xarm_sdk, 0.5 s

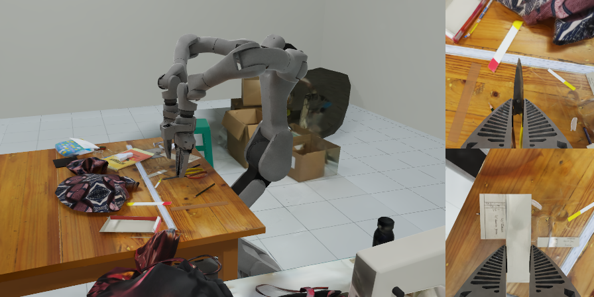R 425 -148 68, -1 0 -100, 88 48 0, 46. L 462 119 85, 14 3 -99, 16 -99 0, 19. Camera 872 1751 803, -32 -88 -34, -94 34 0
right.set_servo_cartesian([424.8, -148.5, 67.6, -179.7, -0.4, 118.8])
right.set_gripper_position(325)
left.set_servo_cartesian([462.1, 119.2, 84.5, -179.8, -8.1, 9.0])
left.set_gripper_position(134)

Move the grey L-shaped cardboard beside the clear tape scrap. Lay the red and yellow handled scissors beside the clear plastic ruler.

right.set_servo_cartesian([414.3, -82.2, 74.0, -180.3, -0.1, 136.5])
right.set_gripper_position(276)
left.set_servo_cartesian([417.3, 164.4, 88.6, -180.4, -8.0, 9.6])
left.set_gripper_position(89)
